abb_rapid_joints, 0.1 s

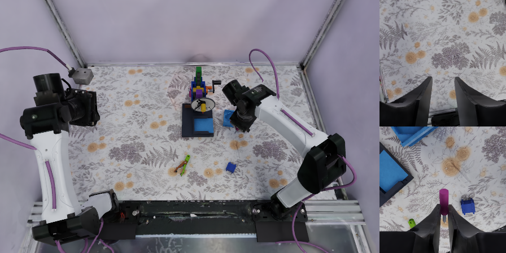R joints 32 90 79 -67 21 69, 278 -167 163, 36 -20 -91, -63 -77 -8, 10. L joints 14 63 86 -71 17 17, 239 327 311, 69 -12 -71, -17 -99 1, 30. Camera -192 20 958, 51 0 -86, -1 -100 0
T_ROB_R: MoveAbsJ [31.8,89.6,79.2,-67.4,20.7,69.4], vmax, fine, tool0;
T_ROB_R: g_MoveTo 10.4;
T_ROB_L: MoveAbsJ [13.6,63.1,86.0,-71.1,16.9,16.8], vmax, fine, tool0;
T_ROB_L: g_MoveTo 30.4;

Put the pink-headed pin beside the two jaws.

T_ROB_R: MoveAbsJ [38.9,83.3,77.3,-67.6,23.8,60.4], vmax, fine, tool0;
T_ROB_R: g_MoveTo 0.0;
T_ROB_L: g_MoveTo 30.1;
